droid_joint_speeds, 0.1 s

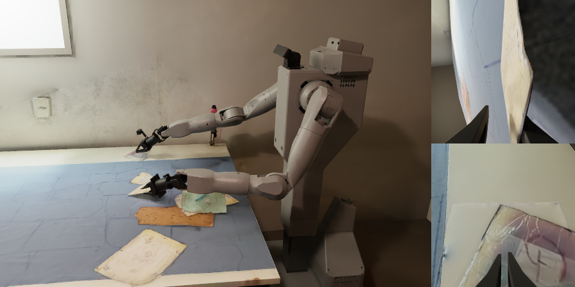R joints -49 -31 41 40 -55 -23 -8, 892 -460 40, 80 -15 -58, -18 -98 -1, 6. L joints 27 11 -19 -69 -72 -14 26, 814 100 48, 81 -41 -43, -38 19 -90, 23. Torso joints -336. Base. Head 0 60. Camera 650 1762 884, -10 -93 -34, -99 11 0

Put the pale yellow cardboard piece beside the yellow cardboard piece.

[0.00, 0.00, 0.00, 0.00, 0.00, 0.00, 0.00, 0.93, 0.04, 0.00, -0.01, 0.02, 0.00, 0.00, 0.21, 0.50, 0.000, 0.000, 0.000, 0.00, 0.00, 0.00]
